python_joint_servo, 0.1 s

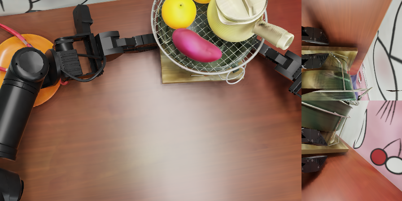R joints 13 -41 -10 -98 -99 37 0, 491 -296 34, 74 52 -43, -8 -57 -82, 28. L joints -45 22 -44 -60 106 56 6, 520 -56 30, 15 -84 -52, -5 -53 85, 25. Camera 206 3 920, 18 -3 -98, -15 -99 0
right.servo_j([0.233, -0.710, -0.167, -1.714, -1.719, 0.644, 0.004])
right.gripper.move(0.028)
left.servo_j([-0.786, 0.384, -0.774, -1.041, 1.848, 0.986, 0.101])
left.gripper.move(0.025)

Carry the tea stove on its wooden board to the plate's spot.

right.servo_j([0.212, -0.714, -0.148, -1.704, -1.710, 0.650, 0.006])
left.servo_j([-0.794, 0.368, -0.781, -1.020, 1.835, 0.978, 0.091])
left.gripper.move(0.027)
